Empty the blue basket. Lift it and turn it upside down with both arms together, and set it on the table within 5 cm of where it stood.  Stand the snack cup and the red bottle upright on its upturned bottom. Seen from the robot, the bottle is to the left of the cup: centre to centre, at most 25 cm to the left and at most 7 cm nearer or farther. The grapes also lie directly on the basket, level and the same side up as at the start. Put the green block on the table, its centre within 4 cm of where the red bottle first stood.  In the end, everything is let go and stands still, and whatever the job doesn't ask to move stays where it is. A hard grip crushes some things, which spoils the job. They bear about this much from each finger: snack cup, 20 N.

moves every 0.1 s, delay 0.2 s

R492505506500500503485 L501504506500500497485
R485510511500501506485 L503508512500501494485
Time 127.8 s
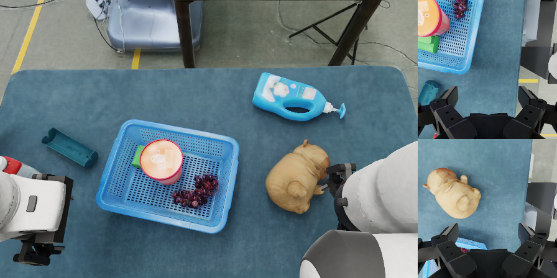C567 R555636268500600504502504400083e556555146 L432641265501600499502499400083e430554148

R471520521500502511488 L505515522499502490489
R460528529500502515500 L507521530499503486500
R449538538500503519500 L510529542498504481500
R443544543499503521500 L511534550498504477500
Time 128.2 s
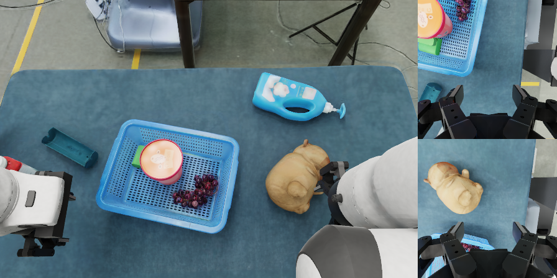C567 R549638271493600505501506400070e557553151 L432644268508600500502499400070e429552154

R440548546499503522500 L512539557497505475500
R439549548498503523500 L511542562497505475500
R440548551499502523500 L511543565497506475500
R441547553499502523500 L511544567498506475500
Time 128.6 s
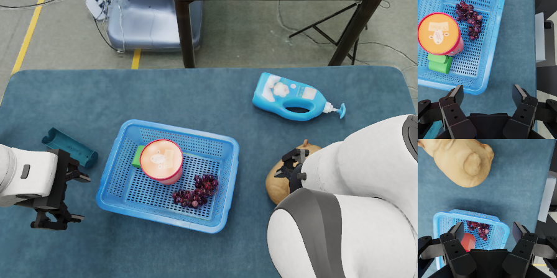C567 R531650281471595506496505400070e559548167 L435653282532595498498499400070e426548173

R442547555499503522500 L511543566498506476500
R442548555500503521500 L510541563498506477500
R448545552500502518500 L509535555498506480500
R454541547501502516500 L507529548499506483500
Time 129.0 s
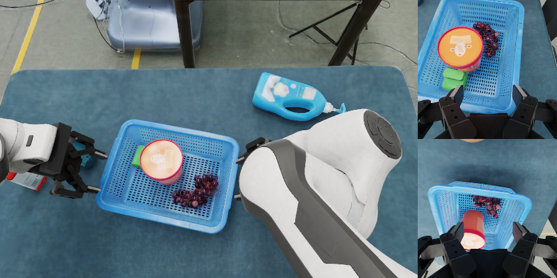C567 R512661293448585506491502400070e556547189 L438665299555583496495499400070e426549201

R464534540501501512500 L505522538499505486500
R471528534501501510500 L503516531500504487500
R481518524501500507500 L501508520500503491500
R487510515501500504500 L500502512501502494500
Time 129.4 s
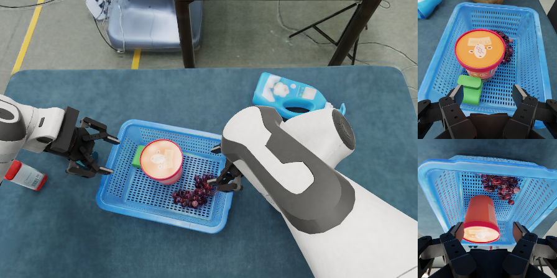C567 R499671303436577507489500401070e549550206 L440673310566574493491498400070e428556220

R492504508501499503500 L501498506501502496500
R493501504 L502496503501501496500
R494500502 L502496501501501496500
R494501501 L501497500501501497500
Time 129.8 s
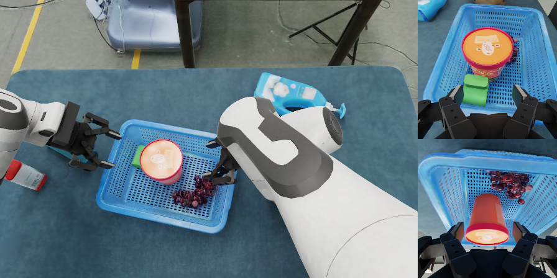C567 R498673307435576508488500401070e547552212 L439675313568573492490498401070e428559226

R495502501
R497503501
R498503501
R499502501
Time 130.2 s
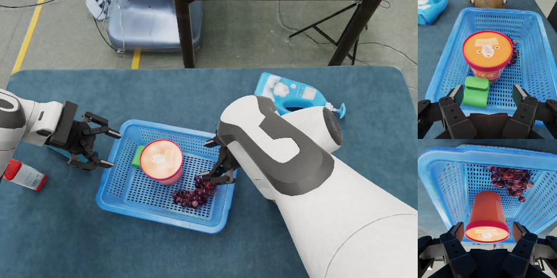C567 R496673307434574507489500401070e547552212 L439674313570571492489500401070e427559226

hold
hold
hold
hold
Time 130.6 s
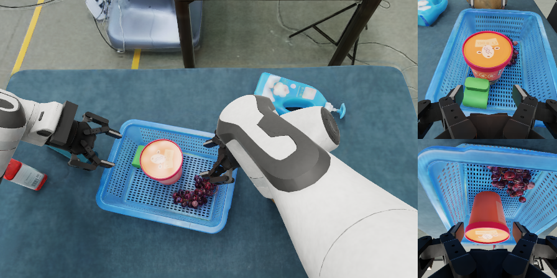C567 R496674307433574507490500401070e546552213 L440674313570571492489500401070e427559226

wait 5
R494507500 L506508499
R487514501 L513515498
R476528504 L524528496
R468541507 L533539495
R466547510 L535544494
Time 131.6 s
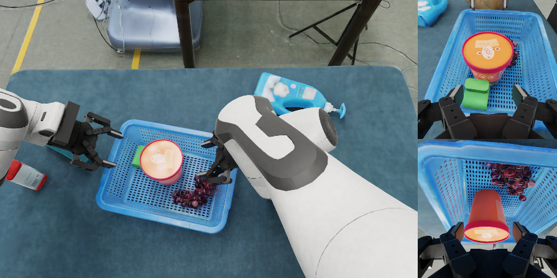C567 R493675306432573507490499401070e545554215 L442676313571570491489499401070e428560228

R468548512500501497500 L534544493
R474539512500501497500 L528533494
R480529513501501497500 L522523495
R484518513502501497500 L517513496
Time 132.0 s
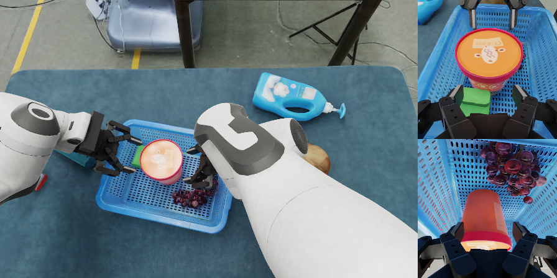C567 R481688306432573505490498401070e539558223 L454688312572569490488498401070e430563232

R486510512502501497500 L515508497502499502500
R490506509502501498500 L510505497502499502500
R492504505 L509504498502499502500
R493496502 L507495498502499502500
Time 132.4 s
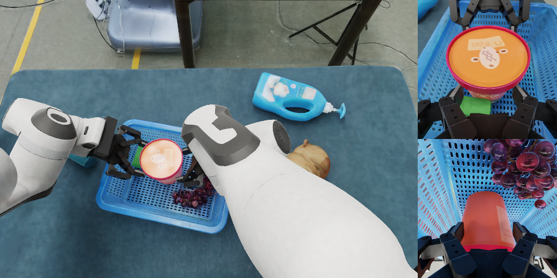C567 R478691309432573506489499401070e536561226 L457690312572569490488498401070e432564233

R494488501 L507487498
R494473500 L507472498
R494459499 L507458497
R495441497 L508441495
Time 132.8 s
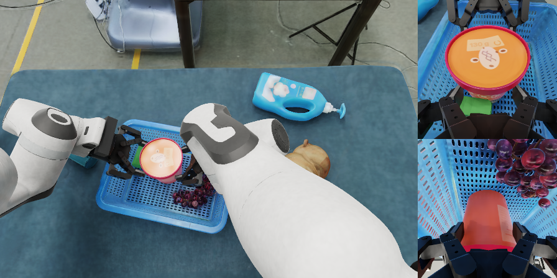C567 R478690310432573507489499401070e537560225 L457689312571569491489500401070e432563232

R495429495 L508428492
R496423495 L509422492
R497422494 L509421493
R498437512498498499500 L510437510497498501500
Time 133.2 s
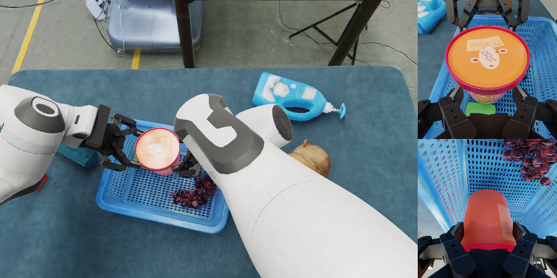C567 R477671313433574509489501401070e540556218 L456670315571570494489503401070e430558224

R499453530498497499500 L510453528497497501500
R499474549498495499500 L510474546497496501500
R498491563497495499500 L509490559496496502500
R497503572496494498500 L508502569496495502500
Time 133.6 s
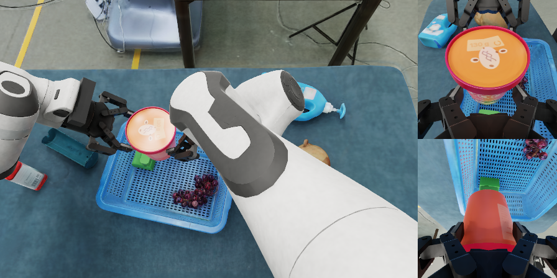C567 R477656320432573508491503400070e542554216 L456655321571570497492504400070e430556221

R496510578496494498500 L507507575496495501500
R496511581497494498500 L508508578496495500500
R496510582497494498500 L508507579496495500500
R497521576498494497500 L509517573497495499500
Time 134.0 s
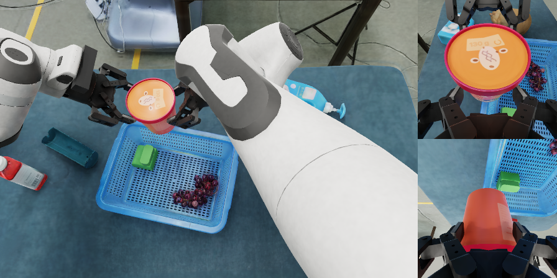C567 R477655340431573504496502400070e540563229 L456655340570571499496503400070e430563232

R497532569498495497500 L509528567497495499500
R497550549498496497500 L509546547497496499500
R497563531498498497500 L509559530497498499500
R497565517498498498500 L509561517
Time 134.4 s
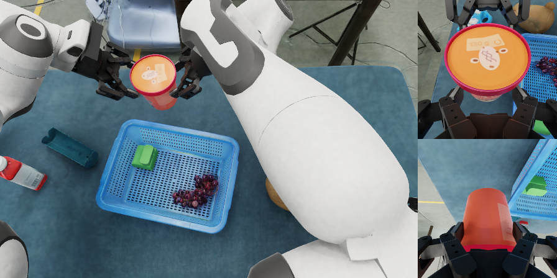C567 R476661359432573501500502400070e537578244 L455662358570571501500502400070e430576245

R497559511 L509557511
R496543510 L509542510
R496529509 L509528510
R496513509 L508513509
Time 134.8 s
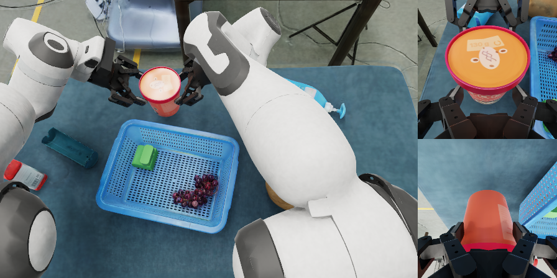C567 R476681361433574497502498400070e536589252 L455681360571570499500498400070e429586253

R495503508 L508503509
R495497508 L508497508
R496496507 L509496507
R496498506 L509498506
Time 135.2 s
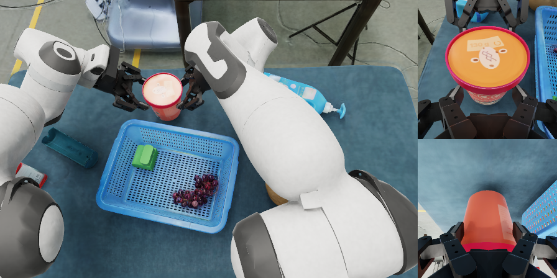C567 R476685362433574497502498400070e536593254 L455684361571570499500498400070e429589254

R496499504 L509499505
R496500503 L508499504
R495500501 L508500502
R495500500 L507500501
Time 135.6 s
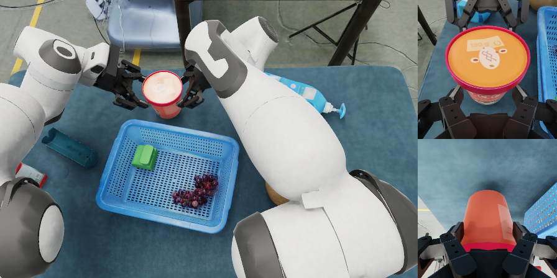C567 R476685363433574499501500400070e536593254 L455684362571571500501499400070e429589254

R494500499 L507500500
R494500499 L506499500
R494499499 L506499500
R495499499 L506499500
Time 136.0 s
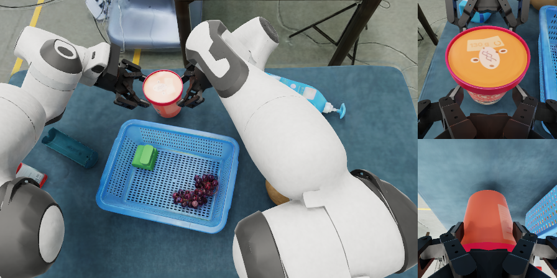C567 R477685363433574499501500400070e536594255 L455684363570571501501500400070e429589255

R495499498 L507499499
R495500498 L507500499
R495500498 L507500499
R495500498 L506500499
R494500498 L506500499
R494506499 L506506500
R494512499 L506512501
R495517499 L507517501
R495520499 L507520501
R495518500 L506519501
R495515500 L505515501
R498509500 L501510502
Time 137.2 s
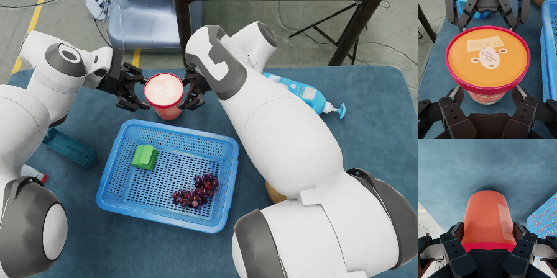C567 R477690363433574499501500400070e536596256 L455690362570571501501500400070e429591256

R502505500 L498505502
R507503500 L495503502
R511503499 L492502502
R516497499 L485495501
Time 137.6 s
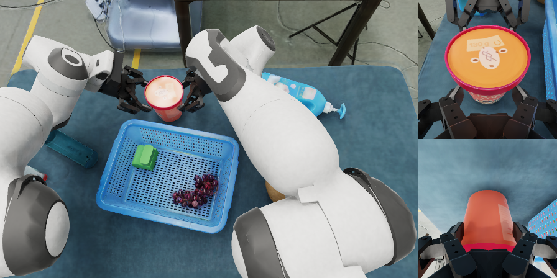C567 R476692363433574499502500400070e536597256 L455691362571571501502500400070e428593256

R521491498 L477487501
R530480496 L463473497500500501495
R539468493 L451462492499501502495
R541462476500496494515 L437459475499501508500
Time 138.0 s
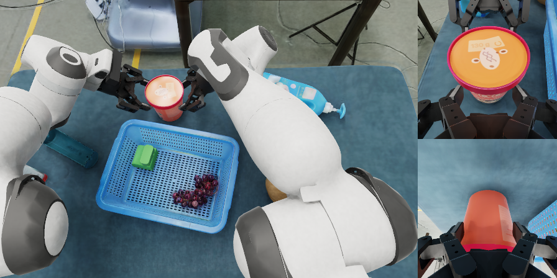C567 R479690365432574500501501400070e538595256 L452688364572570503502501400067e427591255

R540462458501492489515 L427459460498501514500
R531468435502488483512 L423463443498501519500
R522475418503486479500 L424465430497501521500
R518481408503485477500 L425468423497501523500
